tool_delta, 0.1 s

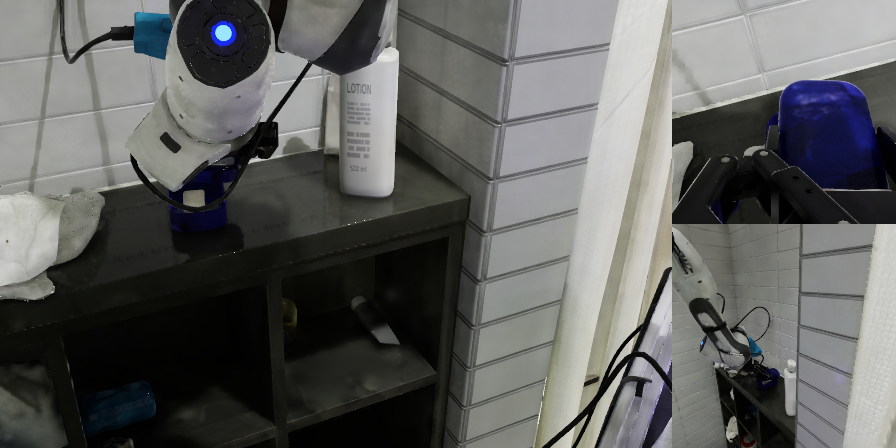R -150 373 790, -20 63 75, 98 11 17, 71. Camera 738, 0 51 86, 100 0 0

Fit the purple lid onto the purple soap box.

R492492515504497502459
